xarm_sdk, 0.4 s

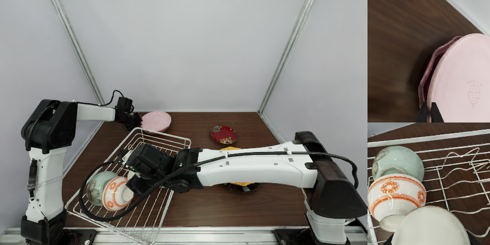R 154 159 146, 37 64 -68, 88 -47 3, 64. L 554 275 45, 62 -21 -75, 30 -83 48, 4. Camera -87 6 582, 77 0 -63, 0 -100 0
right.set_servo_cartesian([153.8, 159.5, 146.0, 177.1, -47.4, 64.2])
right.set_gripper_position(585)
left.set_servo_cartesian([553.7, 274.6, 44.7, 147.7, -26.9, 35.9])
left.set_gripper_position(34)

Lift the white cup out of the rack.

right.set_servo_cartesian([216.8, 142.3, 209.9, 189.7, -51.3, 45.1])
right.set_gripper_position(217)
left.set_servo_cartesian([559.8, 275.3, 36.3, 146.9, -29.5, 36.3])
left.set_gripper_position(175)
